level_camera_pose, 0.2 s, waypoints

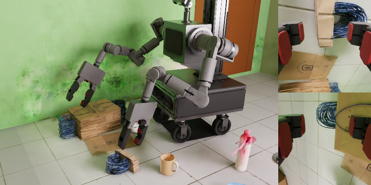R -445 742 1843, -48 82 -32, 68 57 46, 106. L -53 846 1439, -29 96 1, -75 -22 -62, 106. Camera 994, 0 34 94, 100 0 0
R389685711452582468568557546106 L487712610471596501425478438106

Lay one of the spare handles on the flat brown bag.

R390685711452582468568557545105
